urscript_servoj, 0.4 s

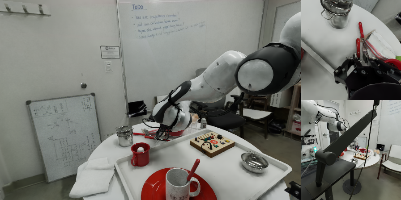R joints 7 92 0 -46 38 169 107, 835 84 27, 53 20 -83, 63 -74 23, 26. Camera 119 489 480, 86 -44 -26, -47 -88 -4
servoj([0.1222, 1.6132, 0.0067, -0.7947, 0.6702, 2.9485, 1.8674])
rq_move(175)

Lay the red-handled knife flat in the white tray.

servoj([0.1460, 1.6830, -0.0369, -0.6928, 0.6465, 2.9259, 1.9411])
rq_move(174)
